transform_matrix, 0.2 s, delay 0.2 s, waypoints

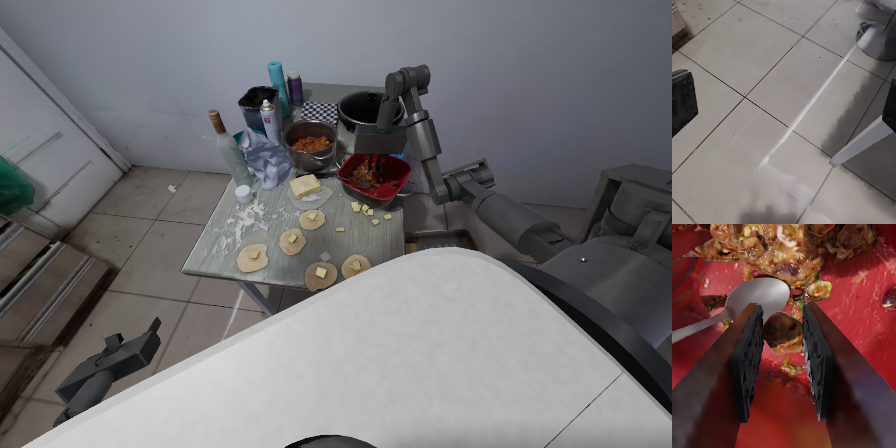R 592 -466 126, 14 -4 -99, -45 -89 -3, 19. L 436 431 -24, 76 0 -65, 0 -100 0, 94. Base. Head -27 55. Camera 55 -30 715, 51 -26 -82, -46 -89 0
right matrix: 0.881 -0.451 0.139 0.592 -0.451 -0.892 -0.038 -0.466 0.141 -0.029 -0.990 0.126; gripper: 0.019
left matrix: 0.652 -0.002 0.759 0.436 0.001 -1.000 -0.004 0.431 0.759 0.003 -0.652 -0.024; gripper: 0.094
base: 0.000 0.000 0.000
head: -0.477 0.957

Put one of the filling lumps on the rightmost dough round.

right matrix: 0.939 -0.307 0.153 0.579 -0.308 -0.951 -0.022 -0.457 0.152 -0.026 -0.988 0.184; gripper: 0.017
left matrix: 0.649 -0.002 0.761 0.436 0.001 -1.000 -0.003 0.431 0.761 0.002 -0.649 -0.024
head: -0.474 0.956
